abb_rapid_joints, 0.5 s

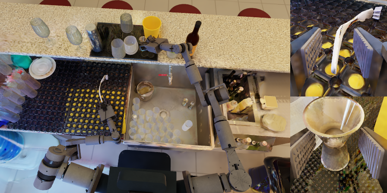R joints -2 87 74 -25 56 55 -24, 783 55 691, 57 57 -59, 70 -71 0, 49. L joints 61 94 -29 -95 45 111 -95, 482 338 422, 83 48 -29, 50 -87 1, 35. Camera 20 -3 1602, 39 2 -92, 7 -100 1
T_ROB_R: MoveAbsJ [-2.4,87.5,73.8,-25.5,56.5,54.5,-24.4], vmax, fine, tool0;
T_ROB_R: g_MoveTo 48.7;
T_ROB_L: MoveAbsJ [61.0,93.6,-29.3,-94.9,44.7,111.4,-94.6], vmax, fine, tool0;
T_ROB_L: g_MoveTo 35.1;

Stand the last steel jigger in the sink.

T_ROB_R: MoveAbsJ [-1.4,88.1,74.8,-22.6,56.6,54.1,-26.1], vmax, fine, tool0;
T_ROB_R: g_MoveTo 45.0;
T_ROB_L: g_MoveTo 35.6;
